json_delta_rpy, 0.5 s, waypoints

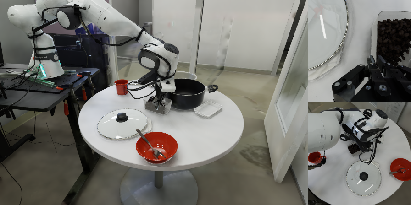R 696 -115 47, -20 18 -96, 35 93 10, 11. Camera 838 -971 549, -16 86 -48, 98 19 0

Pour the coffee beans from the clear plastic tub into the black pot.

{"arm": {"position": {"x": -2.6, "y": -13.8, "z": 13.9}, "rotation": {"roll": -0.5, "pitch": -0.6, "yaw": 0.0}, "grip": 0.00}}
